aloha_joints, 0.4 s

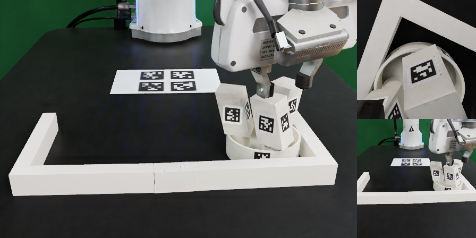R joints -8 35 18 -108 -18 142 -139, 623 102 115, 0 -1 -100, 41 -91 1, 45. Camera 1094 -73 305, -89 8 -44, 10 100 -1
[-0.146, 0.616, 0.322, -1.892, -0.322, 2.478, -2.420, 0.57]

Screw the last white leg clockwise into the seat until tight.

[-0.247, 0.710, 0.420, -1.864, -0.461, 2.497, -2.735, 0.52]
